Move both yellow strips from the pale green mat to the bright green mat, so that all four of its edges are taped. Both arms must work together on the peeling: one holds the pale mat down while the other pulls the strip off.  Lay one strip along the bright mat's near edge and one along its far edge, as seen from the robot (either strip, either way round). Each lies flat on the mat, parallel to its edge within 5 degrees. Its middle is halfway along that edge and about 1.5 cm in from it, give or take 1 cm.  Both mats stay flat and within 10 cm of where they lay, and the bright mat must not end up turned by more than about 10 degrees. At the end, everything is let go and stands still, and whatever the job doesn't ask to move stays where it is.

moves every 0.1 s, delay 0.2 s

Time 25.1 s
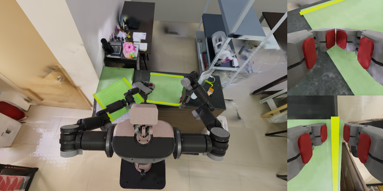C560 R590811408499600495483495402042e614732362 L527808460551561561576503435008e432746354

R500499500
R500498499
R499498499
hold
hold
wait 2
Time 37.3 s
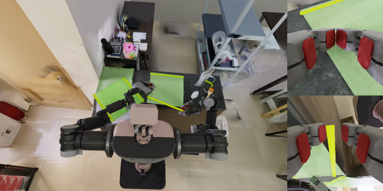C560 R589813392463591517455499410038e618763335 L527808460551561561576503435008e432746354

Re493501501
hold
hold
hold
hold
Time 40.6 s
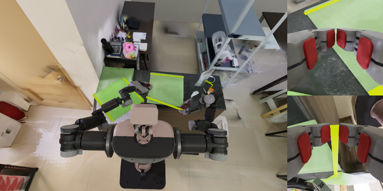C560 R586806394463591515461499408017e614758342 L519799451553567553569503427017e422746357

R472490519500491500500 L453480464494523512509
R472492519501491500500 L454482466494522512508
R472495520500491500500 L457483470495521511510
R471496520500490499500 L466492475496517509505
R471497519500490499500 L473499480497513507507
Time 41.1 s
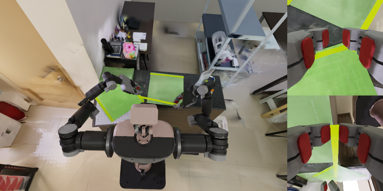C560 R572801405460591510476500403017e611749352 L494789431552583520528506404034e404728369

R473498517500492500500 L475505480497512507505
R476498517501493500500 L476510480497512506506e503496501
R483499512500494500500 L482509485498509505500e504501500
R489499508499496500500 L487507487498507504500
R494499505 L493503493499504502505
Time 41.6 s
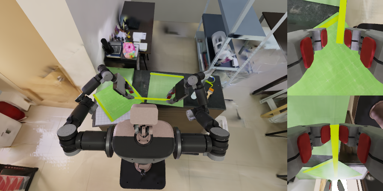C560 R558800415460591504492500400017e607738360 L479791419543590503502502400042e403719371

L499500499500500500505
hold
hold
hold
hold
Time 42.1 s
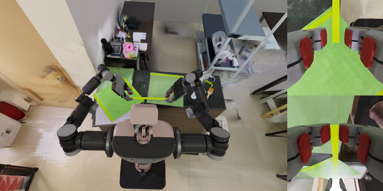C560 R556800416459591502494500400017e605734362 L477792417541591500497501400044e404719371

hold
hold
hold
hold
hold
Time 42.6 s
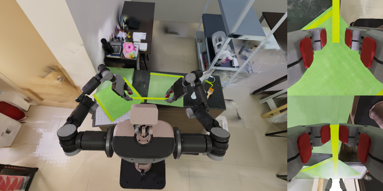C560 R556800416459591502494500400017e605734362 L477792417541591500497501400046e404719371

hold
hold
hold
hold
hold
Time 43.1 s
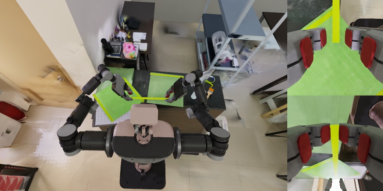C560 R556800416459591502494500400017e605734362 L477792417541591500497501400047e404719371

hold
hold
hold
hold
hold
